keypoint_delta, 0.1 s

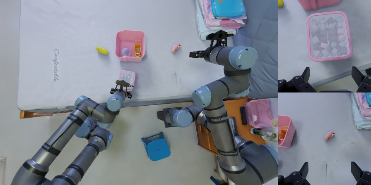R 368 666 321, -2 88 47, 100 -2 9, 88. L -76 915 138, 6 94 35, 97 3 -25, 88. Camera 1091, 4 99 14, 100 -4 0

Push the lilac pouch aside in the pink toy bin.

L499505481503497509499504492
